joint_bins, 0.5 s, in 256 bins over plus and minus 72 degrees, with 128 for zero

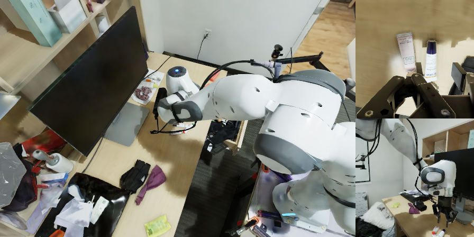R joints 20 35 -32 -112 28 139 131, 596 -118 72, -1 0 -100, 35 -94 0, 46. Camera 365 322 921, 24 -45 -86, -88 -47 0

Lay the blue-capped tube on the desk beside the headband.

124 138 134 131 135 135 121 93
